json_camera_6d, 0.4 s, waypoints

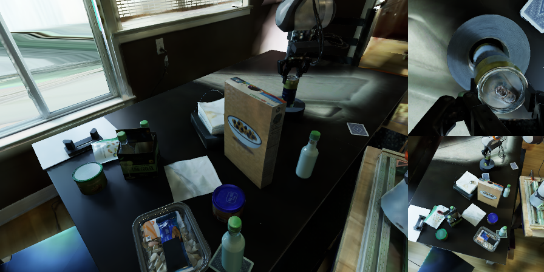R 375 -237 971, 4 81 58, -99 12 -10, 53. Camera 545, -4 -81 -59
{"arm": {"position": [0.375, -0.237, 0.971], "rotation": [0.152, 0.571, -0.807, -0.988, 0.121, -0.100], "gripper": 0.053}}

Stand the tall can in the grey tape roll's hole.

{"arm": {"position": [0.376, -0.220, 0.984], "rotation": [0.154, 0.577, -0.802, -0.987, 0.120, -0.103], "gripper": 0.013}}
